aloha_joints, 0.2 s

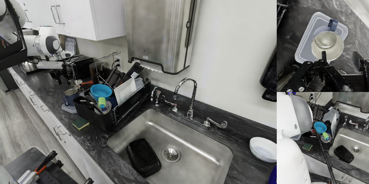R joints 24 20 14 -109 -4 131 9, 500 390 341, 2 5 -100, -49 87 3, 56. Camera 71 -458 740, 73 46 -51, 52 -85 -3
[0.423, 0.347, 0.246, -1.909, -0.063, 2.287, 0.154, 0.63]

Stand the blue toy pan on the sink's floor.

[0.309, 0.125, 0.251, -2.059, 0.061, 2.237, -0.091, 0.64]
